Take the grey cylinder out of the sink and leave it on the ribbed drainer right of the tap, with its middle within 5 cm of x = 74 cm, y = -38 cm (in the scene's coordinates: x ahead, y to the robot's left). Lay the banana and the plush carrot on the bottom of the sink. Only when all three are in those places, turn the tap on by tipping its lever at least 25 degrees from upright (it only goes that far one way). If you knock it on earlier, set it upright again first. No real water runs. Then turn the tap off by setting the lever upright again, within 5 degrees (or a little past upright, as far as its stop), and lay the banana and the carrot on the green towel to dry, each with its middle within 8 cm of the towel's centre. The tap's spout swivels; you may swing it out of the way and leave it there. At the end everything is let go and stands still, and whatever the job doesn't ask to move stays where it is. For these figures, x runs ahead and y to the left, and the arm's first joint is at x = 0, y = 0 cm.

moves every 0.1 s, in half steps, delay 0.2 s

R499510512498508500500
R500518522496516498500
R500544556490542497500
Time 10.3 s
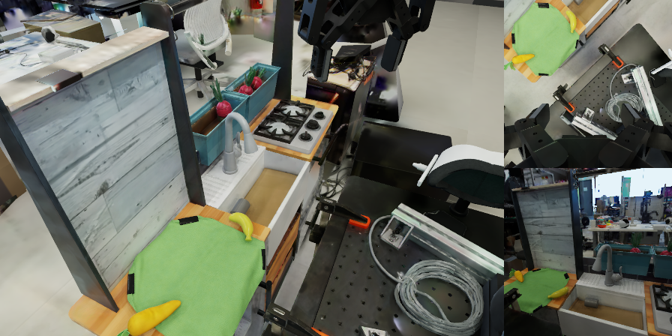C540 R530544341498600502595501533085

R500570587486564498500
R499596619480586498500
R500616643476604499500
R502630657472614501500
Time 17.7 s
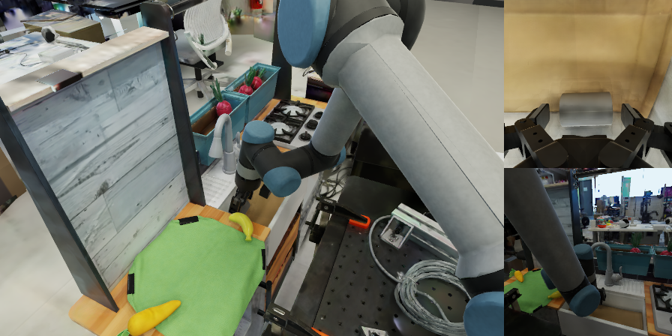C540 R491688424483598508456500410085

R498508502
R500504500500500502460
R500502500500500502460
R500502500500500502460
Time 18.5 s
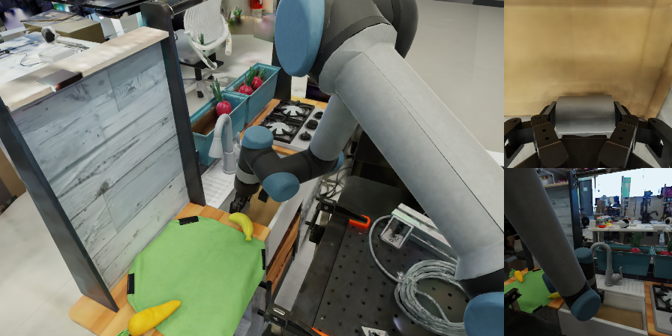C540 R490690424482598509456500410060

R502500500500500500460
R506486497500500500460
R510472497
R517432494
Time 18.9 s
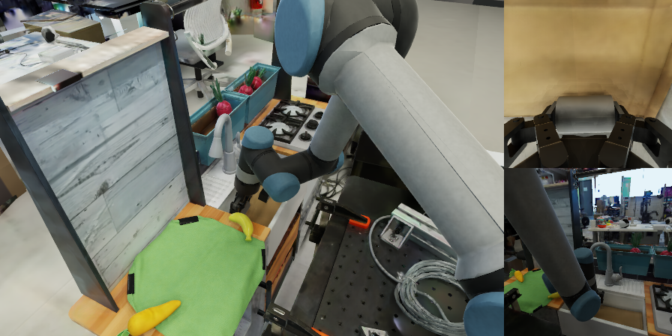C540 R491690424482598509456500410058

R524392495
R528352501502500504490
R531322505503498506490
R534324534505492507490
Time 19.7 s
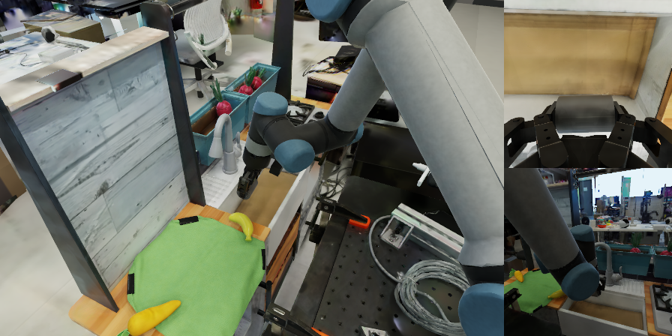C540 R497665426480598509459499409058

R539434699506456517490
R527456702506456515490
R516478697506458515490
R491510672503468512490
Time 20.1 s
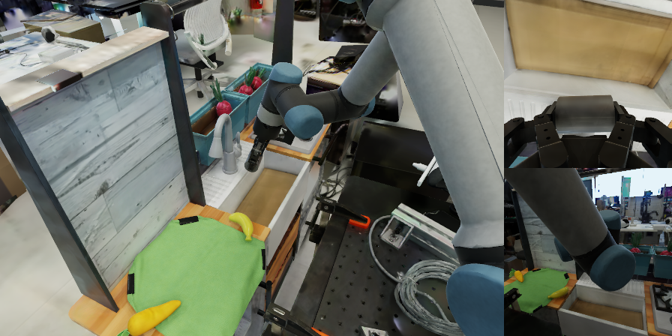C540 R502655445472596507473499404058

R470536646503476508490
R458554609503484506490
R453564580502490502490
R459560551500494502490
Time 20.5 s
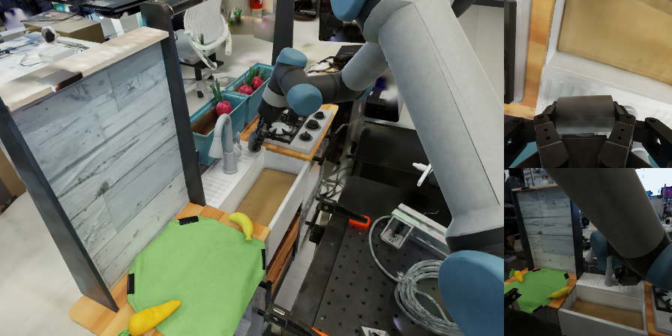C540 R501656468466594503488500401058

R467552528
R476536515
R483522506
R488510501
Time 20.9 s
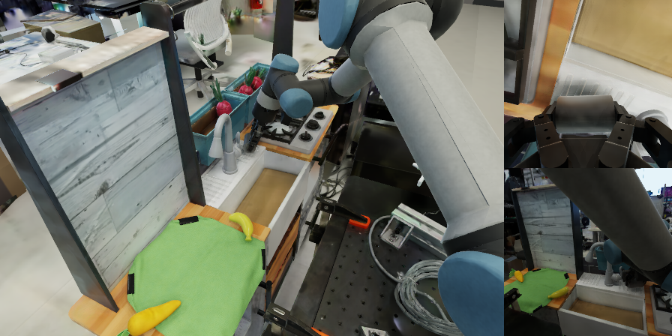C540 R497663474466594503491500400058

R490504501
R492500499
R492498499
R494498499
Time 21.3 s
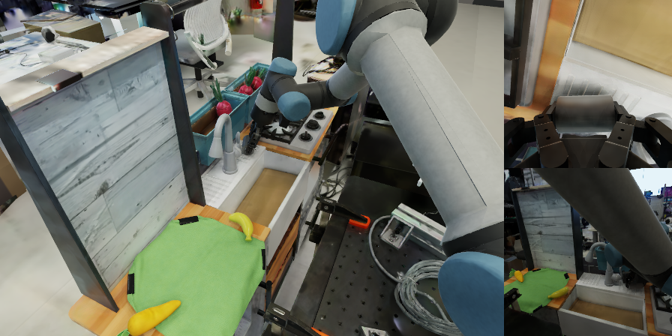C540 R496665475466594503491499400058

hold
hold
hold
hold
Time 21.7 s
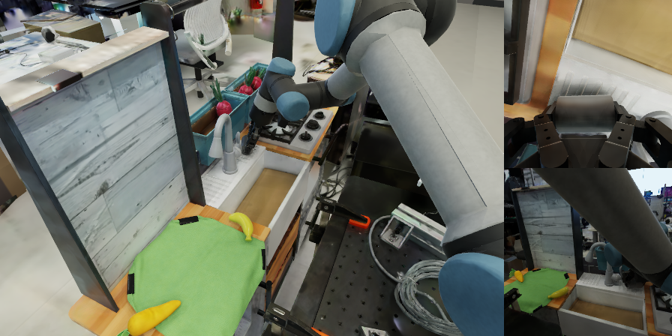C540 R495665474466594503491500400058

hold
R502500502500500500516
R502498502500500500516
R502498502500500500516
R502498502500500500516
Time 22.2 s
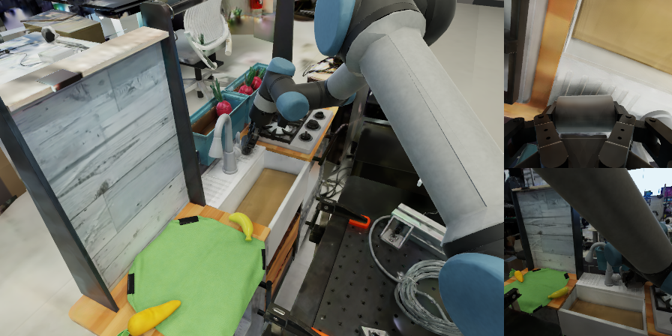C540 R495665474466594503491499400058

R508482501502500500516
R514468500
R526434499
R536402498
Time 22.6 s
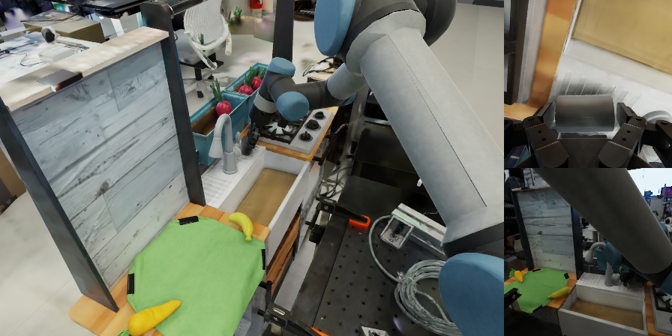C540 R496664474466594502491499400074

R543396473500506496500
R546398448499514494500
R549418396498526486500
R552438351498538482500
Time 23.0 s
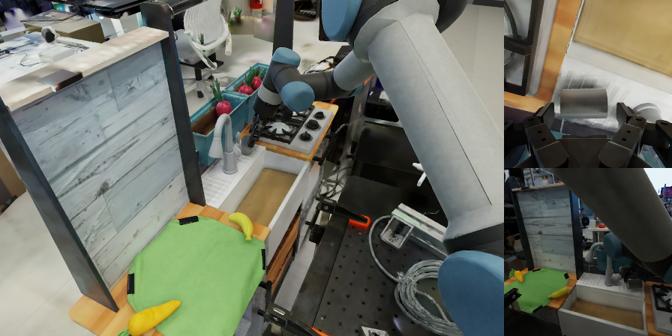C540 R500654472466594503490499400074

R541454314496550478500
R532466289495558476500
R513472275493566477495
R496476269493572477495
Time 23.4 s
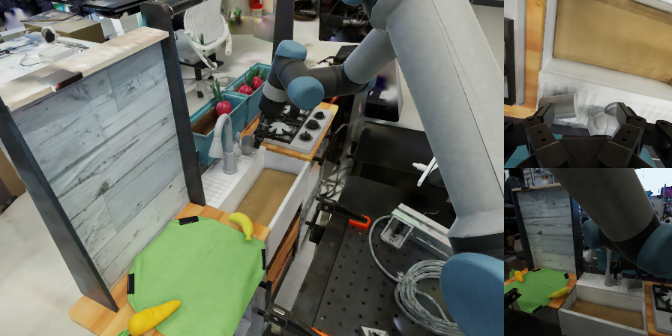C540 R505648454474596506474499404074

R478480269492576479491
R464482269492578481491
R454484276490578483490
R449484282490576485492
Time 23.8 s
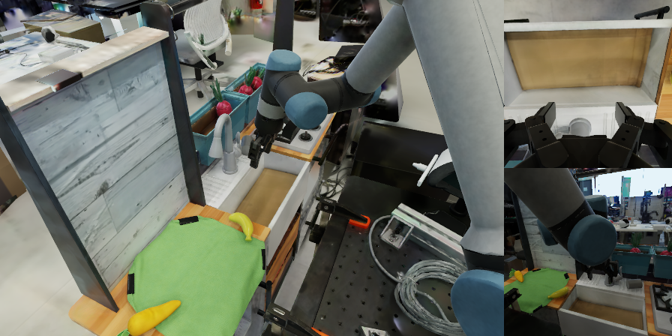C540 R505646430485599508450499414070

R452486306491568489492
R457488330491560491494
R467490369493546493495
R475490402495536494500
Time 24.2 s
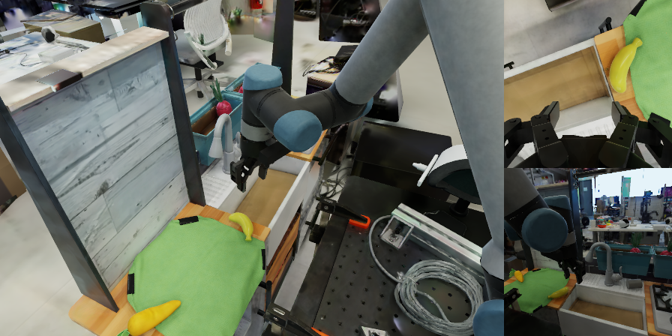C540 R499645404493600506425499434062

R485492437498522496500
R490494463500514498500
R496494480500506498500
R497494490
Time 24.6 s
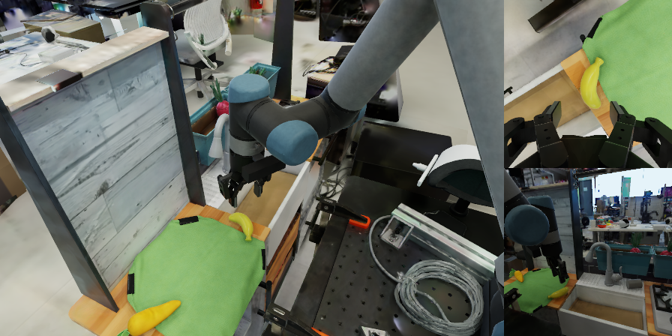C540 R495644390497600504415500447058

R500494496
R500494498
R500496500
R500496500
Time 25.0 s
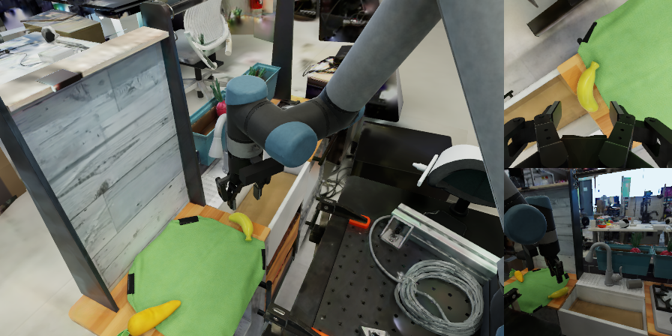C540 R495644389498600504414500448058

hold
hold
hold
hold
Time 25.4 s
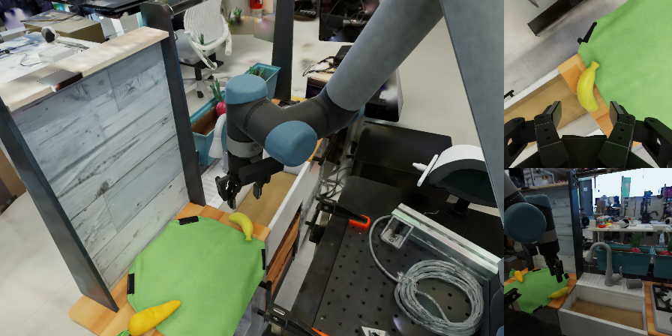C540 R495643389498600504414500448058

hold
R500516500
R498530502
R499566506
R499598508
R499612510
R499618510
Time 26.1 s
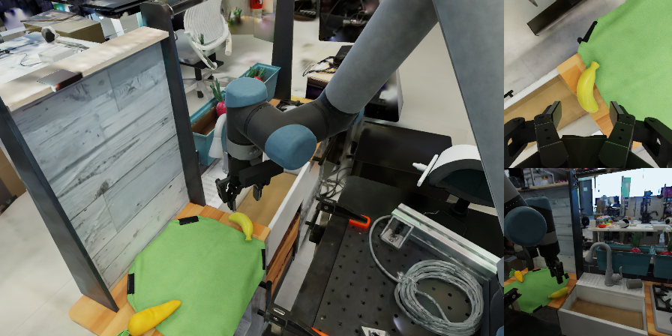C540 R495648389498600505414500448058

R501600508
R501582506
R502556504
R502536504
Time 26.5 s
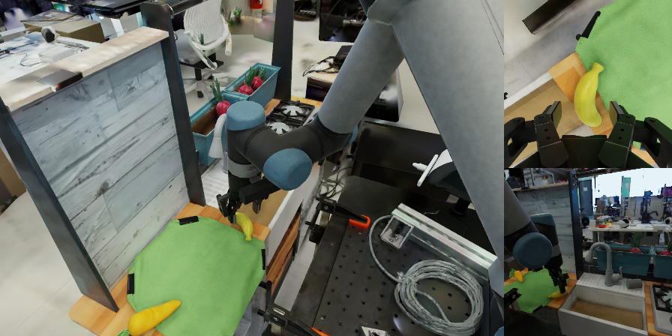C540 R495660390498600505415500448058

R502522504
R502514504
R502510504500500500460
R500508502500500500460
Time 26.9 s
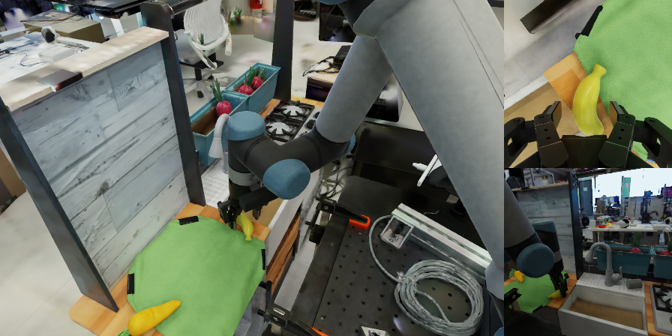C540 R495664390498600505415500448058

R500506502500500500460
hold
R500500500500500500460
R500498500500500500464
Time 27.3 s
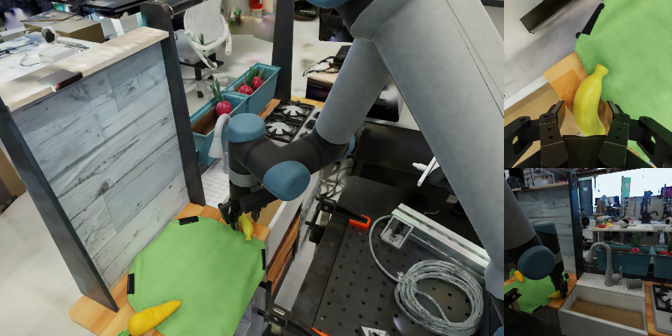C540 R495665391498600505415500448042

R500498498500500500473
R500498498500500500473
R500498498500500500473
R500484498
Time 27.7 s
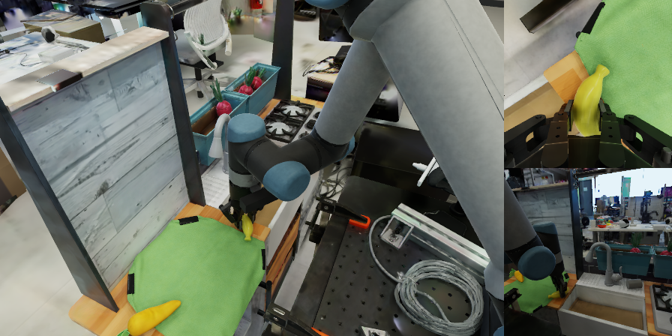C540 R495665391498600505414500448026

R502470498
R502444496
R502420496
R503414512498498500490
R505416526496496498490
R510434571491488495490
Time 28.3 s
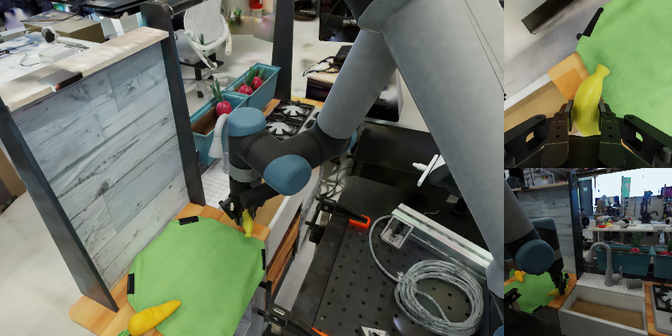C540 R495660391498600504415500448026

R515452613487482491490
R516476643483478488490
R520496659480476486490
R520536641483478488490
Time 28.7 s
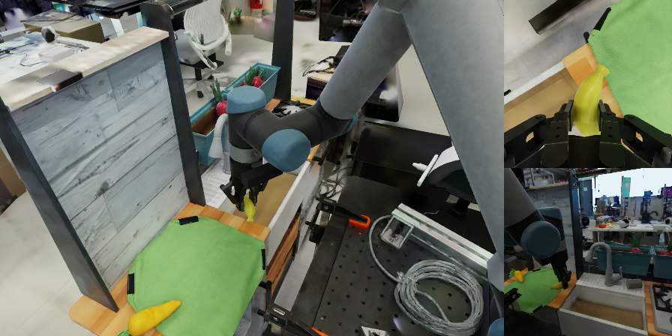C540 R496652397500600501417500445026

R521570618485480490490
R521608578489486493490
R519634544493492495490
R516650518496496496490
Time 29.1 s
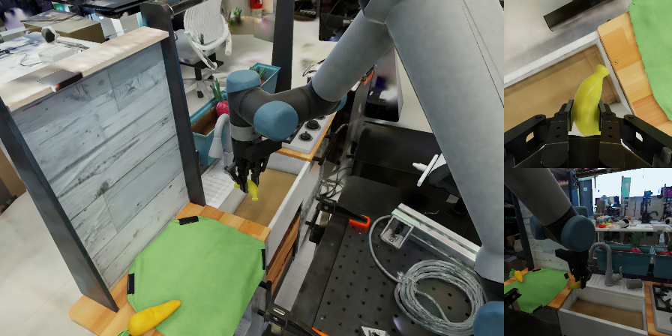C540 R499657416505600493423500437026

R514656502
R512642497
R511626493
R507598493
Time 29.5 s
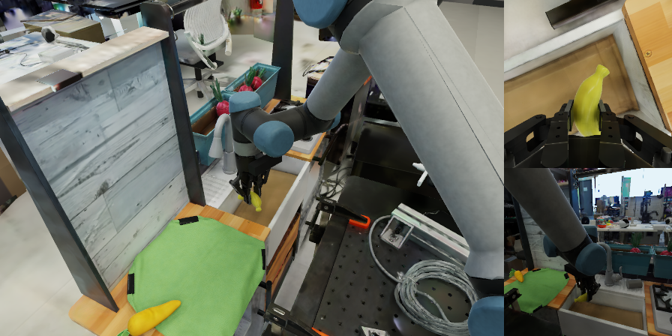C540 R501674418507599492424500435026

R506576495
R504548498
R504530500
R502516500
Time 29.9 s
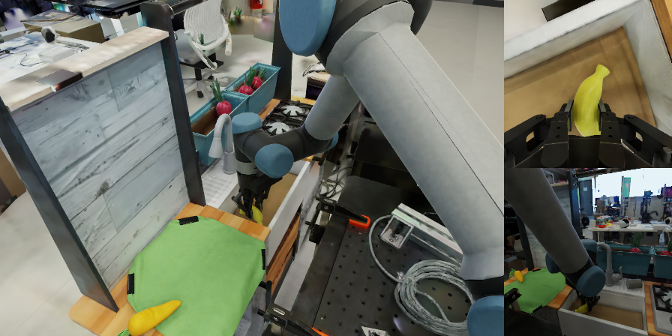C540 R501685417507599491424500435026

R502508500
hold
hold
hold
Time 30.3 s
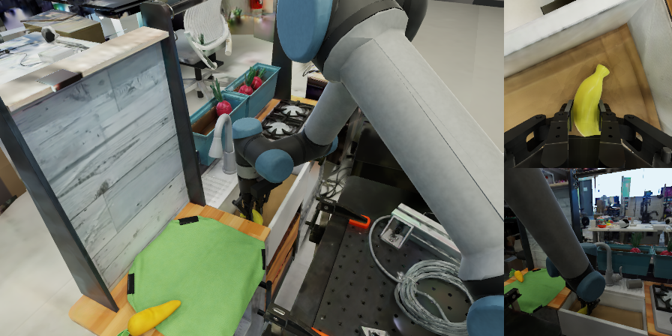C540 R502688417507599491424500435026

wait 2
R500498502500500500521
R500498502500500500521
R500498500500500500521
R500498500500500500521
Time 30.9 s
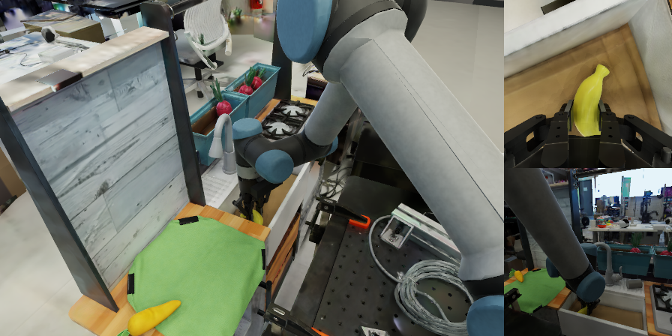C540 R502688417507599492424500435026

R498484500500500500521
R498470502500500500506
R494426505
R491386509
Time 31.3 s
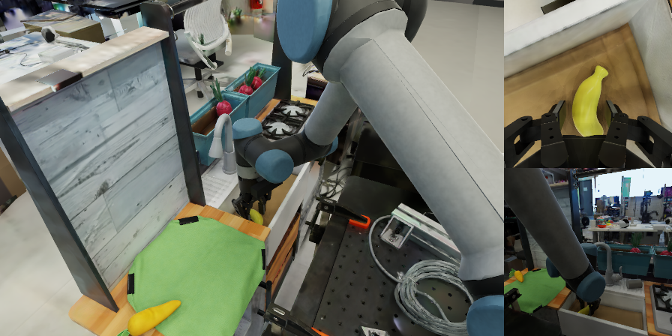C540 R502688417507599491424500435047

R487344512
R483314512502498500500
R473316491502490502500
R465328472502482502500
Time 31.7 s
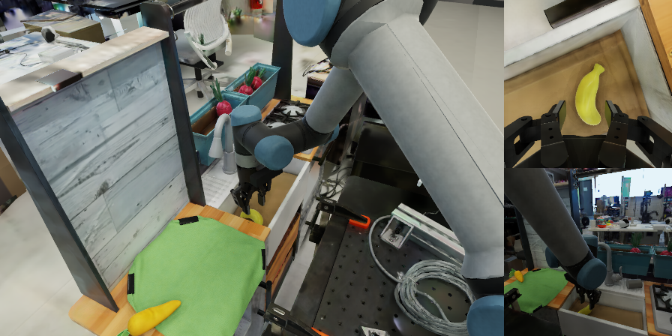C540 R501677418507599491424500435047

R446366430504464504500
R431400393505448506500
R415430357505434506505
R404452332505424507505
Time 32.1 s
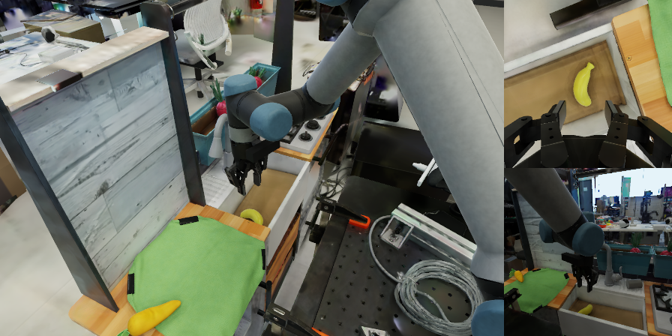C540 R496655414507600493430500428047

R396464315505418507508
R394472307505414509508
R391474303505412509507
R391476301503410510505
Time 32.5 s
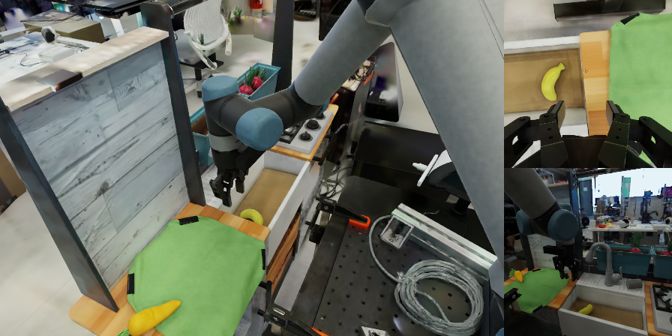C540 R487651397506600496452500412051

R391476299501410510505
R390476297501410512500
R390476297499410512505
R390476297499410512505
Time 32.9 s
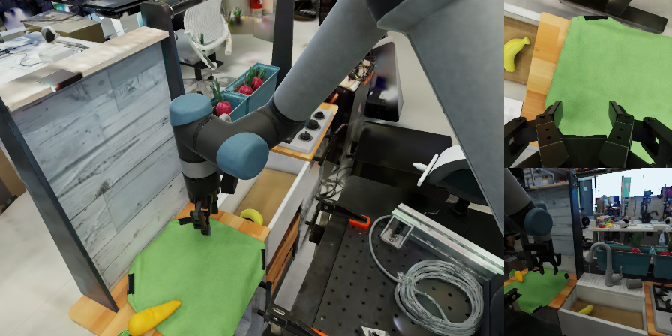C540 R474648374503600499487500401056

R393476303499414510505
R396478309497416510500
R408478331497426508500
R419480352497436508500
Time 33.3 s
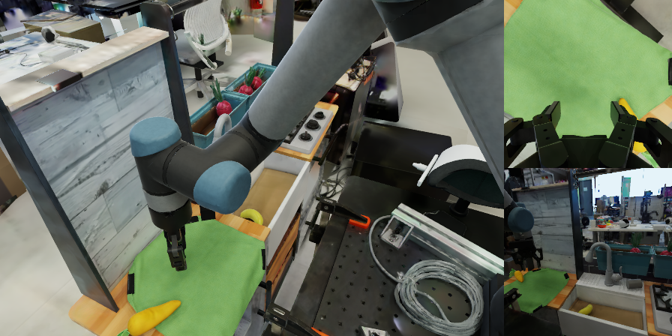C540 R461646350499600499524499403060

R439486386499450506500
R454490413498464504500
R471494443498476502500
R484498464498486502500
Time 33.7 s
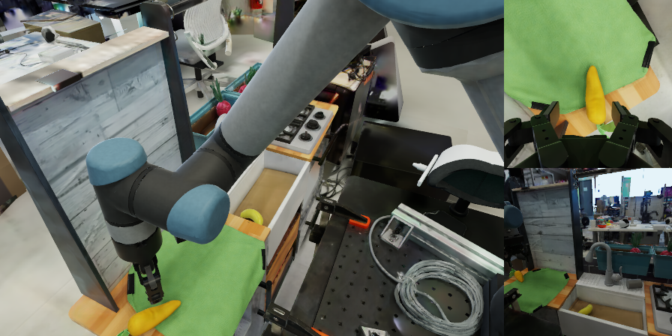C540 R451644333496600498550500413063

R492500479498492500500
R494500487
R497500490
R497502492
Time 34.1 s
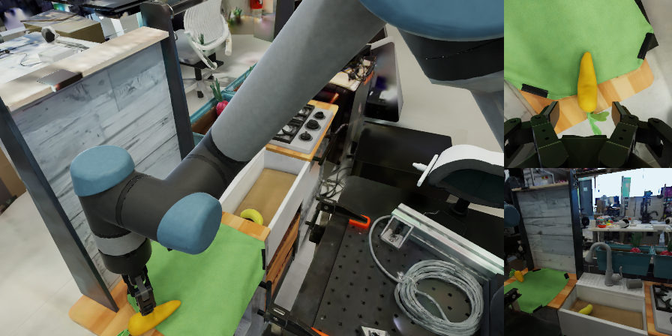C540 R448643328496600497556500417063

R499502494
R500502496
hold
hold
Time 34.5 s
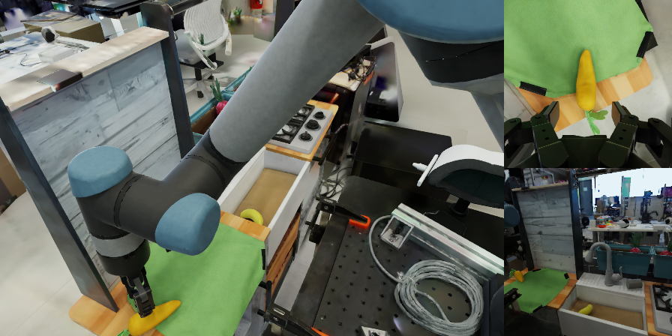C540 R448644327496600497557500418063

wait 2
R500512502
R500526500
R498562500
R496592500500498500500
R494608501
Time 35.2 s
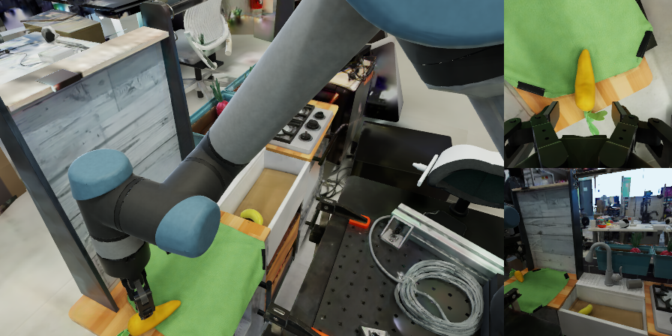C540 R448645327496600496557499418063

R494614501
R496596500
R496576498
R498550498
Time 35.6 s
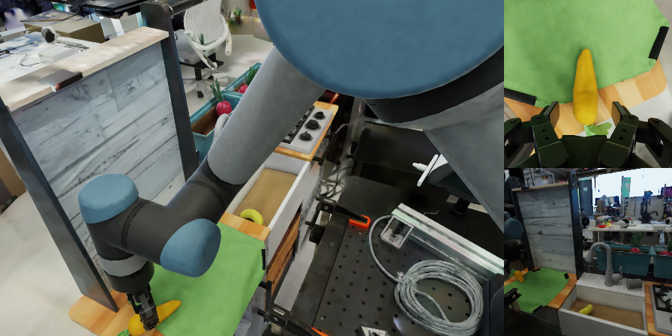C540 R448657327496600496557499418063

R498530500
R498516500
R498508500
R498504500502498502460
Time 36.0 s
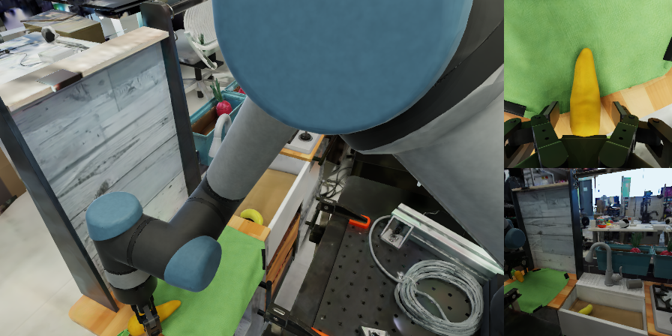C540 R447664327496600496557499418063

R498502500502498502460
R498500500502498502460
hold
R502500500500500500460
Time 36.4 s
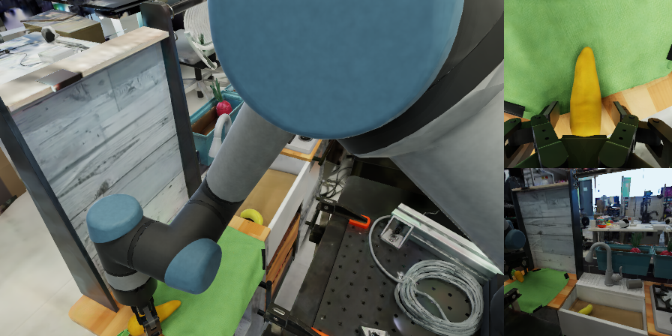C540 R447665327496600497558500418054

R502500500500500500460
R504500500500500498473
R502500500500500498475
R502500500500500498475
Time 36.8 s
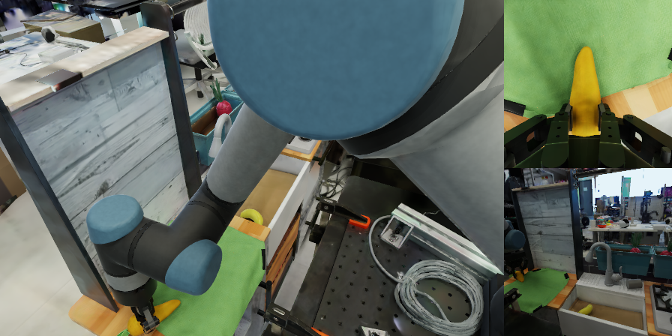C540 R447665327495600497558500419025

R500500500500500500475
hold
hold
hold
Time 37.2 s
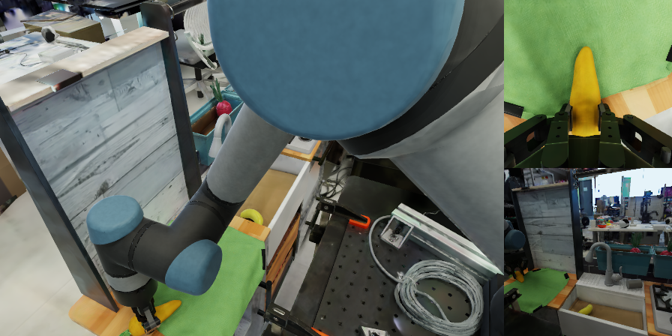C540 R447665327496600497558500419025

R498482502
R500466502
R502440504
R502416504
R515412524500502500490
R525416543
R550436589500506498490
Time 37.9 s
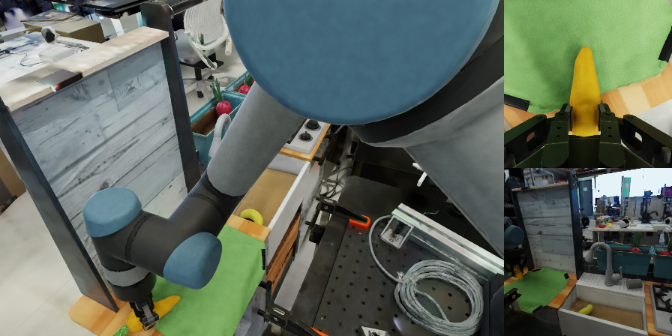C540 R448658327496600497558500419025

R571454627502510498490
R591470661502512496490
R603482682504512496490
R611488695504514496490
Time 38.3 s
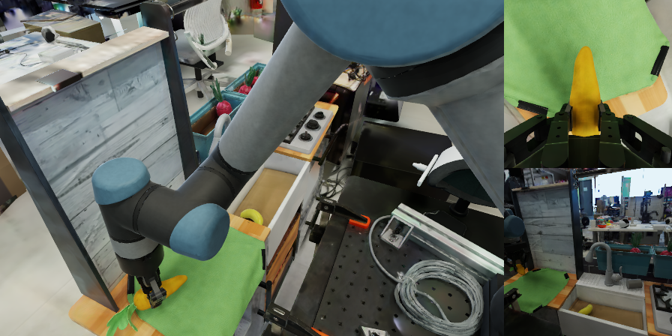C540 R452652335497600497557500418025

R615492700504514496490
R616494702504514496490
R616496704504514496490
R616496704504514496490
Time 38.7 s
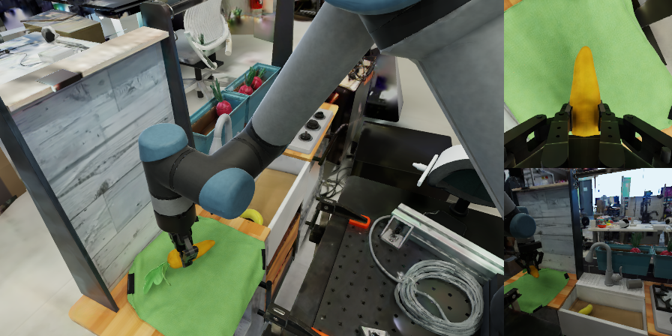C540 R465651358499600498552499415025

R618496704504514496490
R618496706504514496490
R618498706504514496490
R620500706504514496490
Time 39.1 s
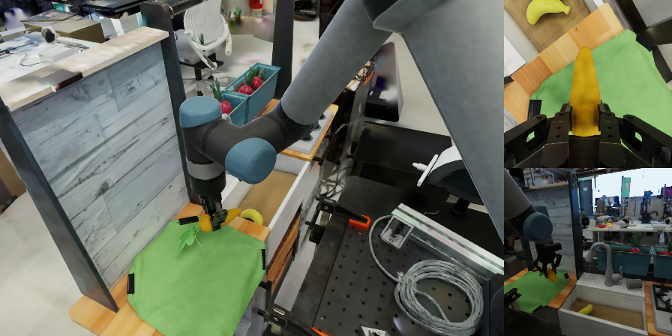C540 R478651382500600500547500412025

R620500704501514494490
R620502704501514494490
R620502704501512494490
R620504702501512494490
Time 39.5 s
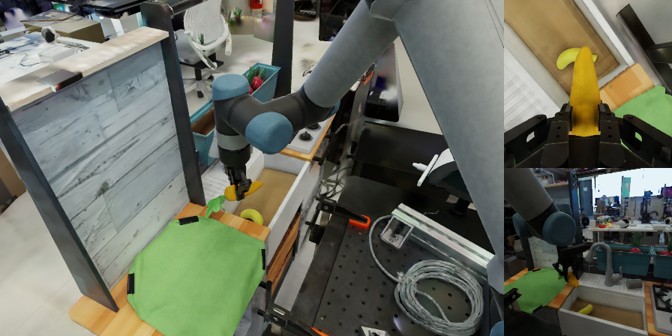C540 R492650406502600501542500409025

R619506700501512494490
R609528681502512496490
R601548662502512496490
R580588622502508498490
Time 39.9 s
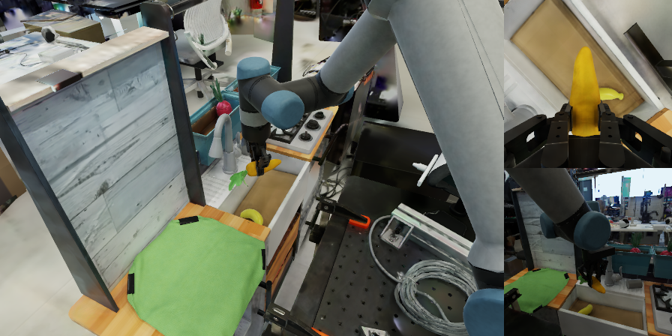C540 R507651433505600502537500407025

R562622588502506498490
R545648555
R532664533
R522654520
